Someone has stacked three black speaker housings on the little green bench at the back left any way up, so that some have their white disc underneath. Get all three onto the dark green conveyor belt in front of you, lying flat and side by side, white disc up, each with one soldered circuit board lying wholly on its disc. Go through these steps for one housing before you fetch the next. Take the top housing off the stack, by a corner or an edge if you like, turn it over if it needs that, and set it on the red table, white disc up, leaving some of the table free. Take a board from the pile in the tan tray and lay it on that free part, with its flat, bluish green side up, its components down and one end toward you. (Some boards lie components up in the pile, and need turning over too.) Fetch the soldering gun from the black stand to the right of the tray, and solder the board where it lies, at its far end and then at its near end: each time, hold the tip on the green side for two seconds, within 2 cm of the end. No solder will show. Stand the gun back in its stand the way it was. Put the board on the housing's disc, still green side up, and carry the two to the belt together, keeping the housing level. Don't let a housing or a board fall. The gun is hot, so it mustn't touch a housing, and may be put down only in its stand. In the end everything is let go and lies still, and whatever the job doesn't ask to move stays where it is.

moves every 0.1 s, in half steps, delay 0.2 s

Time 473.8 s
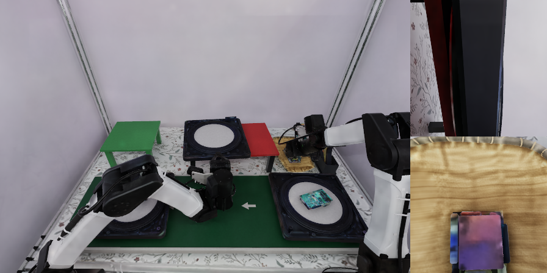C538 R595658423498578562600499504075 L509634390500498600502400498041

R497536511
R495538509
R496534507
R497528503
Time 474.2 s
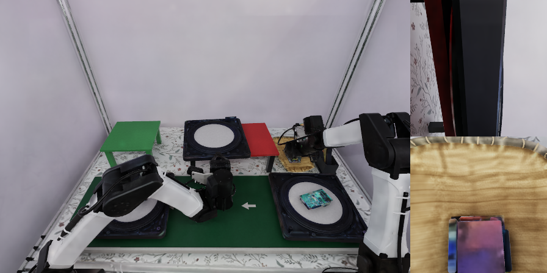C538 R595659424498578563600499504075 L509634390500498600502400498041

R497522503
R495522503
R496522501
R496522501
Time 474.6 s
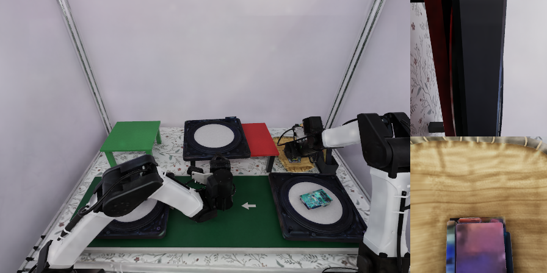C538 R595660424498578563600499504075 L509634390500498600502400498041

R498522499
R498516499
R498506501
hold
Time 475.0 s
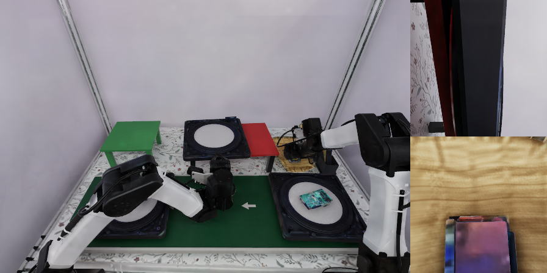C538 R595663424498579562600499505075 L509634390500498600502400498041

R499496502
hold
hold
hold
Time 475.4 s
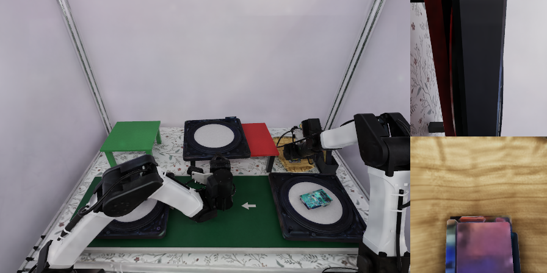C538 R595663425497579562600499505075 L509634390500498600502400498041

R501498498500500500494
R501498498500500500494
R501500498500500500488
R501498498500500500488
R501500498500500500488
R501498498500500500488
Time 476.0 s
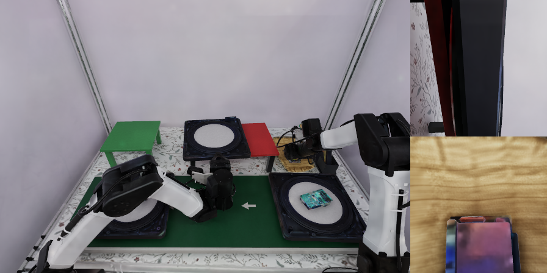C538 R595663425497579562600499505064 L509634390500498600502400498041

R501500498500500500488
R501500498500500500488
R501500498500500500488
R501500498500500500494
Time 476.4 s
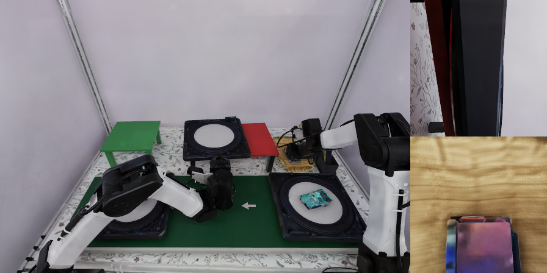C538 R595663425497579562600499505049 L509634390500498600502400498041

R501500498500500500494
R500480494500500500494 L501502482
R501458490500500500504 L500500465
R500434485 L500500446500502500500
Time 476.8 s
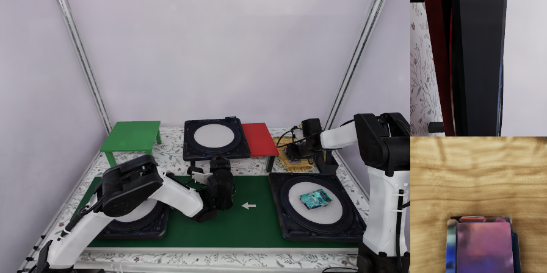C538 R595663425497579562600499505049 L509634390500498600502400498041

R501410482 L501494434
R501392482 L498470430503514497500
R501390482 L490444434504524493500
R502396480 L479418446503536490500
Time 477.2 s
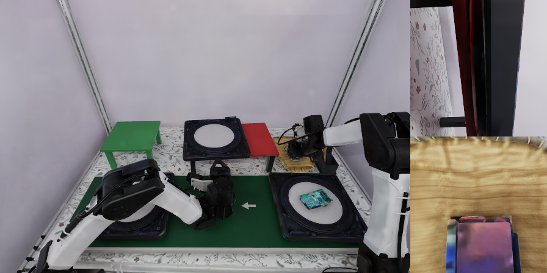C538 R595657423497579562600499506049 L508638383501500600506400500041

R504404474 L482392455504546487500
R504410472 L491390462503554482500
R505410470 L499404462503558484500
R502408467496498501500 L503432468502560488500
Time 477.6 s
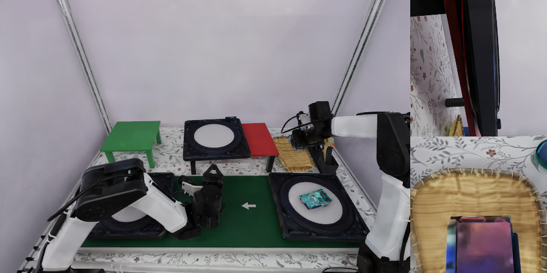C538 R595642422497577564600499506049 L503633374516501599508400500041

R498408464 L504450472500562492500
R483418453496488501500 L506458475500562492507
R470426445494480500500 L506458473501562490507
R451448435494468500500 L512454468502564488509
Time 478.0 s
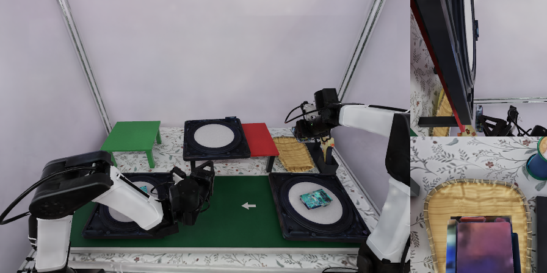C538 R594629419496577564600500507049 L501626370541502591506400499042

R439464432494462500500 L510454466502564488500
R427476430496456499500 L511450464502564488506
R418492425494452498500 L510450461502566488500
R416506418492450500500 L508450459502566488505
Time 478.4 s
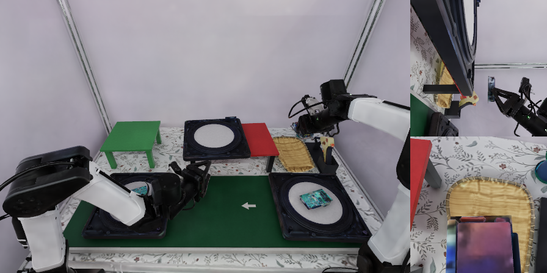C538 R590620413489577563598499518049 L500625368563504577506400501052

R418510419492450500500 L507458456503566490500
R420508420492450500500 L506464454502566494506
R419506422492450500500 L505466449502568494500
R419504422492450500500 L501464448502568494506
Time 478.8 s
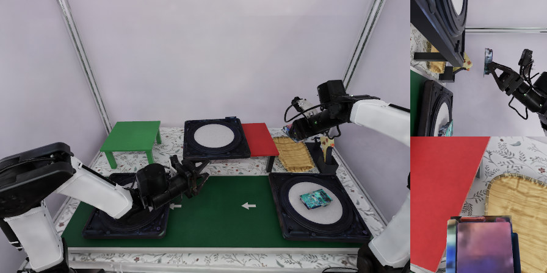C538 R579618404476577559592499540049 L499622366581503558503400501057

R422506420492450500500 L500462446502568494500
R423508416492450500500 L498464445502568494506
R423508414492450500500 L498464445502566494500
R423508414492450500500 L498460449504562493500
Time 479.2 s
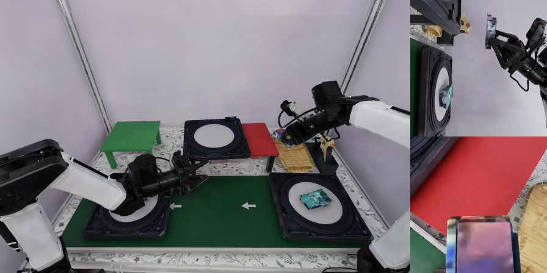C538 R568617395463577553580498559049 L498621364594504534503400502064

R425508415492450500500 L499454454504556493500
R425510415490450499500 L505452464507542492500
R428510414490450499500 L504458474507528492500
R428508414490450499500 L503466482506518493500
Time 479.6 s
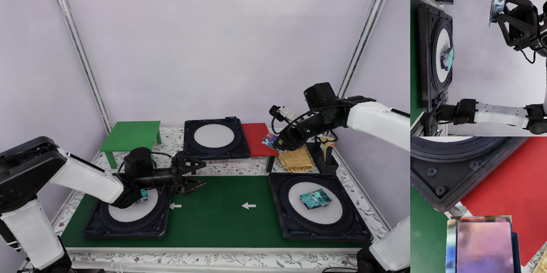C538 R558616386453577543565497576049 L497621359599504510504400503067

R428502414492450500500 L503468490506510493500
R429498416491450502500 L503468497506506493500
R429494416493450502500 L502466501507504492500
R430488421493450502500 L501468502506502493500
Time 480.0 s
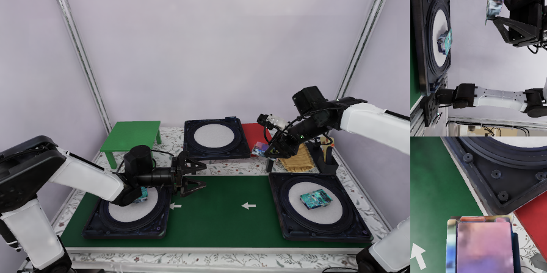C538 R547617376445578530545498589049 L498620356600504501504400504067

R431488425494452500500 L499474502506502493500
R449494441492464500500 L500480500506500495500
R455502447490468499500 L500484500
R464508452488472498500 L500488500
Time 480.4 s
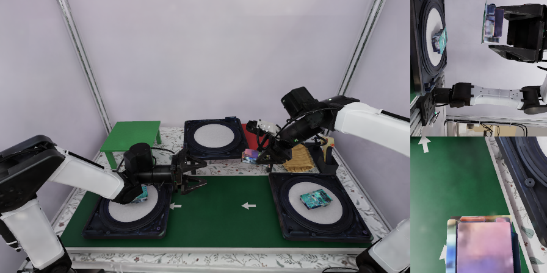C538 R538614367439577518524496597049 L498617356600502500502400502067

R464506452488474498500 L500492500
R466504454490476499500
R471502458490478499500
R475502463490482499500
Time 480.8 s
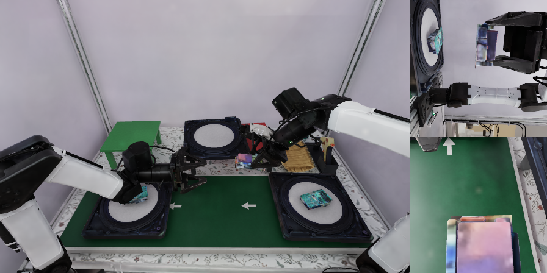C538 R533614362438578511512496599049 L498616356600501500501400501067

R479504466490484499500
R479504466490484499500
R479504466488484498500
R478504468488484498500
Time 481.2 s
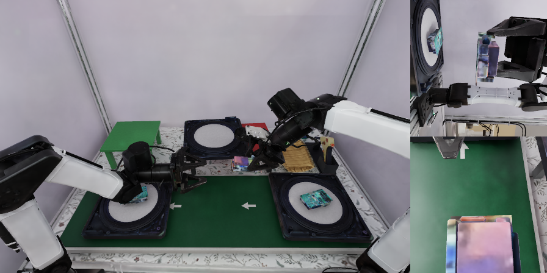C538 R530614360438578507505496600049 L498616356600501500501400501067

R485504473488488498500
R491506474488492498500
R494506477488494498500
R494504477490494499500
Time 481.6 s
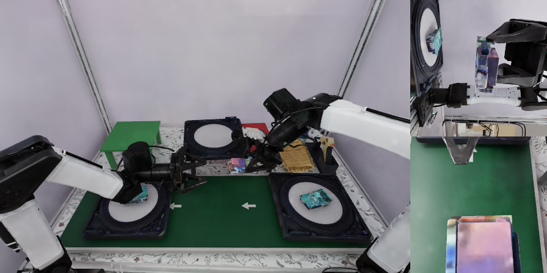C538 R528614358438578504501496600049 L498615356600501500501400500067

R494504477490494499500
R494504477490494499500
R495504482490496499500
R497504489492498500500
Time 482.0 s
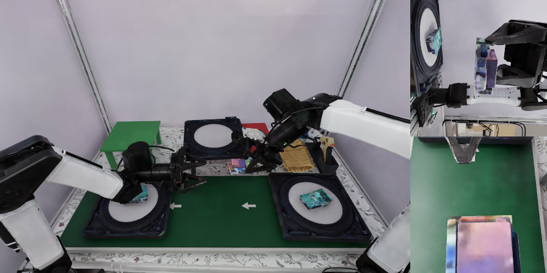C538 R528614357438578502500497600049 L498615356600501500501400500067

R498502493
hold
hold
hold
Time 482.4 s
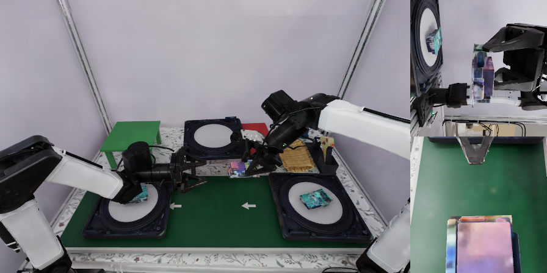C538 R527615355438578498498501600049 L498615356600501500501400500067

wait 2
L516504501
L534506500
L549506502
L563510504
L565512507
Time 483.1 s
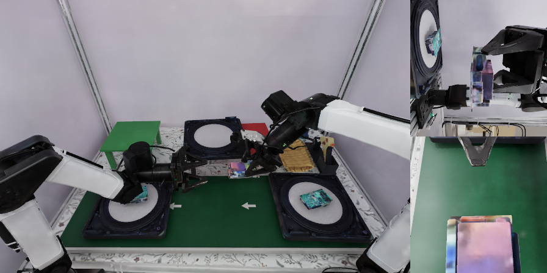C538 R527615355438578498498501600049 L499615356600500500500400500067

L562512510
L553510510
L547508510
L533512508
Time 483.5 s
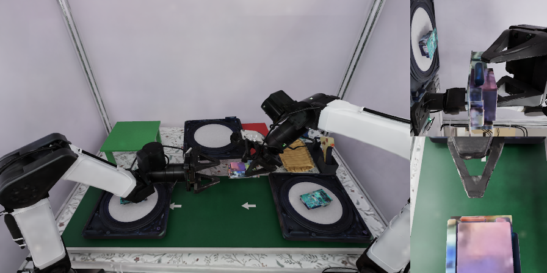C538 R527615355438578498498501600049 L509615356600499499499400499067

L531514507496498505500
L529518507494500507500
L529520507494500507500
L523520507494500507500
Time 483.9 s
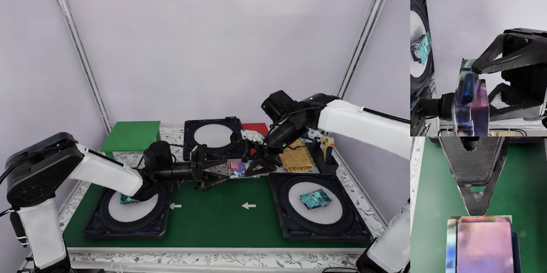C538 R527615355438578498498502600049 L513613356600498500498400498067

L522522504494500507500
L524520505494500507500
L528518504494500507500
L526518504494500507500
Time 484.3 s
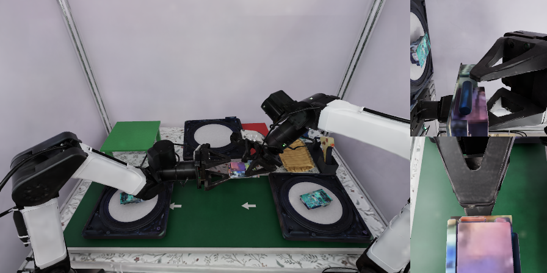C538 R527615355438578498498502600049 L516613357600498500498400498067

L520520504494500507500
L513522504494500507500
L511524503494500507500
L511524503494500507500
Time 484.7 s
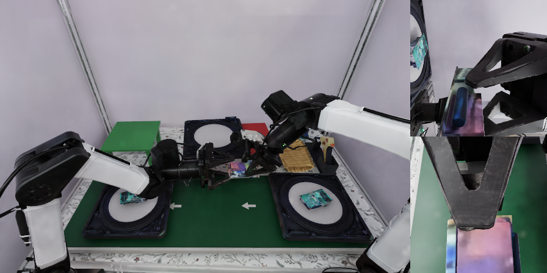C538 R527615355438578498498501600049 L518612357600498500498400498067

L511524503494500507500
L510520503496500507500
L504512501
hold
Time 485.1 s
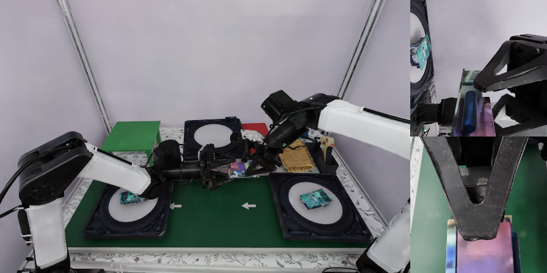C538 R527615355438578498498501600049 L519614357600500500500400499067

hold
L500496500
L500494500
L501494498
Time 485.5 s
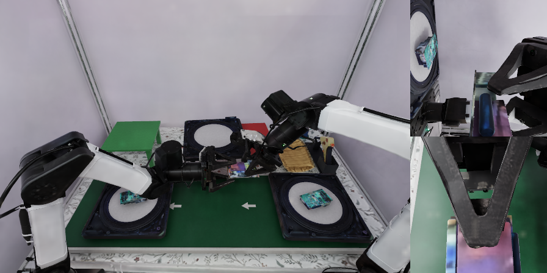C538 R527615355438578498498501600049 L519616357600502501502400501067

L501496498
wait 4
L498496499501500498494
L498496499501500498494
L498498499501500498488
L498496499501500498488
L498496499501500498488
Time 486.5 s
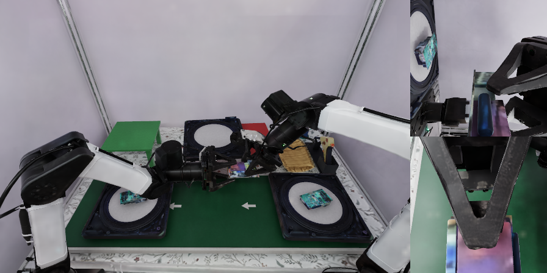C538 R527615355438578498498501600049 L519616357600502500502400501061

L498498499501500498488
L500498500500500500488
L500498500500500500488
L498500499500500500488
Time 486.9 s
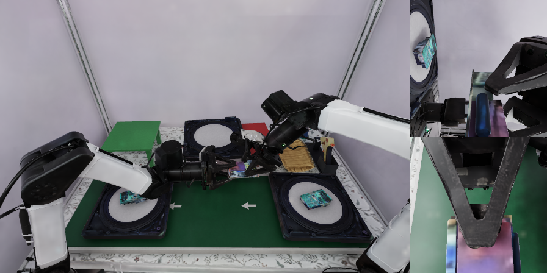C538 R527615355438578498498501600049 L519616357600501500501400501043

L498502499500500500488
L500500500500500500488
L500502500500500500488
L500502500500500500488
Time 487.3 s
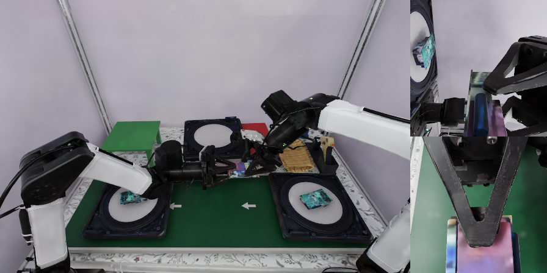C538 R527615355438578498498501600049 L519615357600501500501400500026

L500502500499500502488
L500504500499500502494
L500502500499500502494
R502500501500500500540 L500504500499500502494
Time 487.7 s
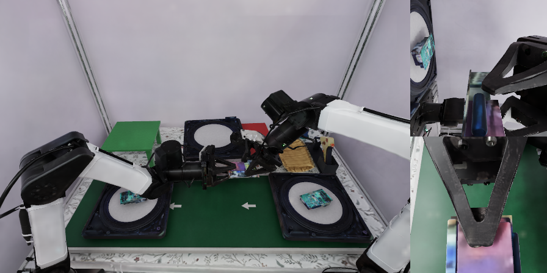C538 R527615355438578498498501600049 L519615357600501500501400500022

R502500501500500500540 L500502500499500502504
R502500501500500500528
hold
hold
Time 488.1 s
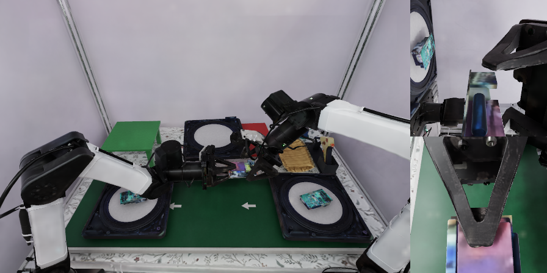C538 R527615355438578498498501600087 L519615357600501500501400500022

hold
hold
L500496500546500499500
L500496500592500500500
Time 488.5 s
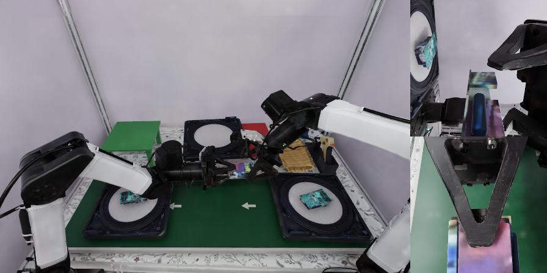C538 R527615355438578498498501600088 L519616357600502500502400501022

L500496500631502502500
R501502498 L500496500651502503500
L500496500662502503500
R501502496 L500496500666500504500
